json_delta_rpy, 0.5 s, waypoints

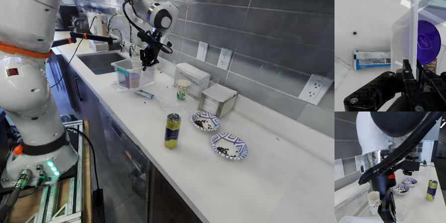R 436 378 176, -40 10 -91, -53 79 32, 11. Camera 188 -511 514, 36 74 -56, 92 -38 9

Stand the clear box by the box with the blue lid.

{"arm": {"position": {"x": 77.4, "y": -157.5, "z": 12.8}, "rotation": {"roll": -0.6, "pitch": 0.0, "yaw": 38.8}, "grip": 0.00}}
